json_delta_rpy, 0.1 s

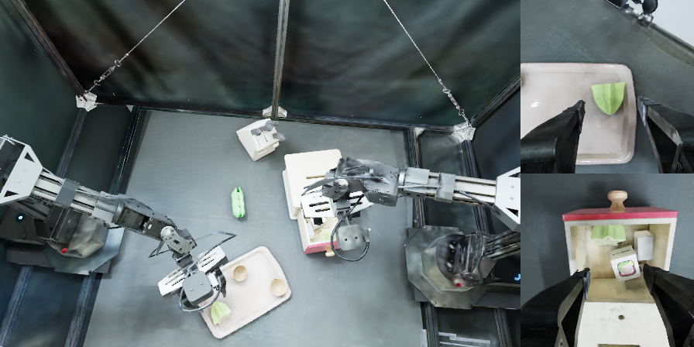R 66 -157 129, -12 -9 -99, -25 97 -6, 48. L -139 107 98, -54 -41 -73, -61 79 0, 51. Camera -199 5 940, 42 2 -91, 9 -100 2

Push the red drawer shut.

{"right": {"position": {"x": -8.4, "y": -2.1, "z": -0.9}, "rotation": {"roll": 0.8, "pitch": -2.6, "yaw": -0.5}, "grip": 0.60}, "left": {"grip": 0.75}}
